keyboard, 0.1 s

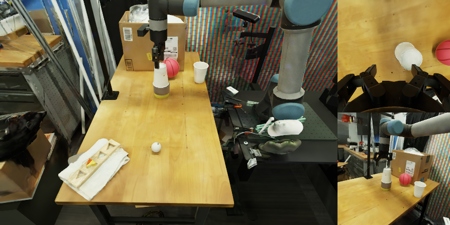R -45 407 813, -1 100 0, 22 0 98, 78. Camera 627, 0 66 75, 100 0 0

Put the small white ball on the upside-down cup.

> a1 f12 s25
